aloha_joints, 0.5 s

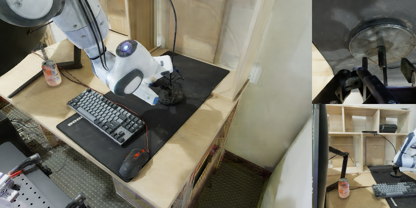R joints -9 42 4 -115 9 195 -11, 726 -87 50, 60 -7 -80, 12 99 0, 55. Camera 96 -487 614, 61 45 -66, 59 -81 0
[-0.158, 0.726, 0.072, -2.007, 0.155, 3.397, -0.184, 0.63]

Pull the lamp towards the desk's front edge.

[-0.144, 0.801, 0.062, -1.923, 0.156, 3.394, -0.186, 0.62]
